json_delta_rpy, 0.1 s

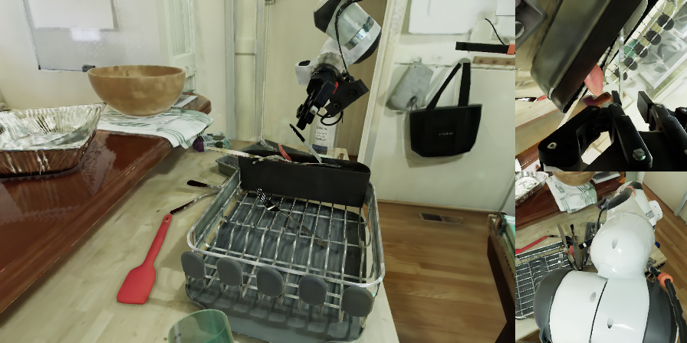R 579 -93 232, 1 88 -48, -63 38 68, 24. Camera 384 611 454, 37 -82 -45, -91 -42 3

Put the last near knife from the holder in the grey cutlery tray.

{"arm": {"position": {"x": 0.2, "y": 3.9, "z": -2.5}, "grip": 0.29}}
